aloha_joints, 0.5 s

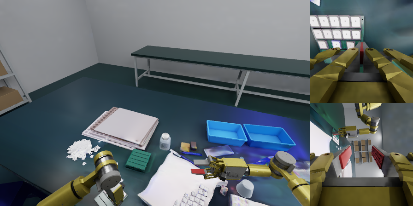R joints -79 78 -95 77 106 -87 0, 428 -172 234, 2 100 6, 6 -6 100, 50. L joints -106 -95 147 -95 -11 108 -20, 376 180 20, 1 1 -100, -65 -76 -1, 0. Torso joints 293. Base. Camera 55 2 809, 83 0 -55, 0 -100 0
[-1.851, -1.666, 2.569, -1.657, -0.184, 1.887, -0.345, 0.00, -1.372, 1.357, -1.652, 1.337, 1.857, -1.522, 0.006, 0.60, 0.293, 0.000, 0.000, 0.000]

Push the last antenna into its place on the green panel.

[-1.855, -1.661, 2.562, -1.659, -0.187, 1.887, -0.338, 0.00, -1.372, 1.357, -1.652, 1.337, 1.857, -1.522, 0.006, 0.61, 0.293, 0.000, 0.000, 0.000]
